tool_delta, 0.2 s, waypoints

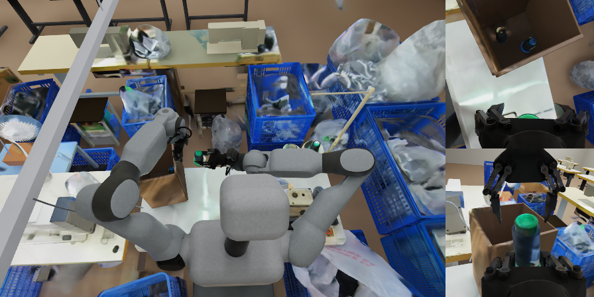R -145 959 555, -83 45 34, 30 -15 94, 40. L -204 932 566, 0 99 14, 21 -14 97, 87. Camera 1421, -2 85 53, 100 3 0

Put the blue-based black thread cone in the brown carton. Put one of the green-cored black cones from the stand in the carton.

R508500515500500500460 L485499488499501505501
